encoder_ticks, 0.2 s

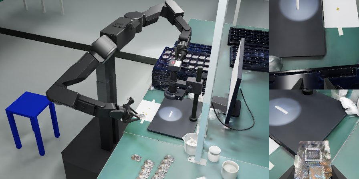R joints 36 47 -16 -113 -41 35 17, 375 -300 151, 66 59 -47, 67 -74 0, 37. L joints 90 -71 -107 107 66 -49 -26, 429 235 250, 0 -63 -78, -100 -2 2, 21. Torso joints 60. Base. Camera 964 -1567 1295, -36 74 -56, 90 43 0
2462,2588,1865,765,1578,2444,2237,37,3067,1238,827,3267,2794,1485,1753,21,60,0,0,2048

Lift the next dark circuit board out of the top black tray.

2466,2552,1835,815,1580,2388,2233,0,3091,1232,827,3161,2767,1382,1752,23,60,0,0,2048
